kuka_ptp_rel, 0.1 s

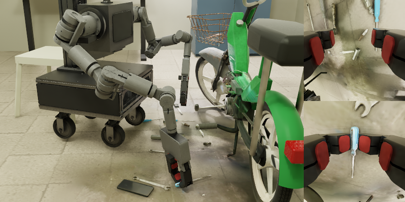R joints 148 -78 17 28 72 -57 -35, 559 -389 12, 14 14 -98, -74 67 -1, 3. L joints -94 -58 105 -114 -56 90 141, 371 325 158, 7 -45 -89, -12 88 -46, 106. Camera 894 -1741 945, -32 88 -34, 94 34 0

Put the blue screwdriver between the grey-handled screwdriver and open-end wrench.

R: PTP_REL {A1 0.23, A2 1.29, A3 0.03, A4 3.01, A5 -0.68, A6 -1.08, A7 1.91}
R: GRIP(0.0)
L: GRIP(105.6)
